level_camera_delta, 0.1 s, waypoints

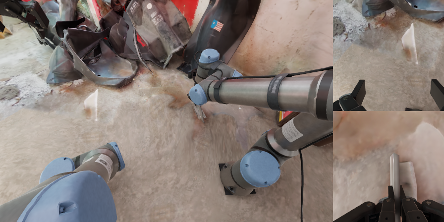R 193 679 517, 1 100 -3, 97 0 26, 7. L -400 236 418, -28 93 24, 96 25 14, 87. Camera 749, 2 83 56, 100 -3 0

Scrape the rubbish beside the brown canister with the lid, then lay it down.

R528500507500502500493 L499500500500500500501
